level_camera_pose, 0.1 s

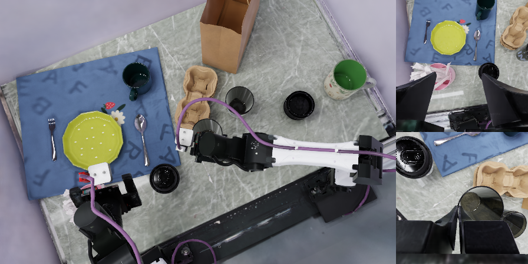R 7 1125 201, -62 75 22, 17 -15 97, 4. L -222 983 81, -23 57 79, 96 2 27, 86. Camera 1309, -1 98 21, 100 1 0
R502781300438575522517485597004 L444746270477557579596502527086

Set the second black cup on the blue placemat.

R494783293432572516507485599001 L441737272475540588596501527087
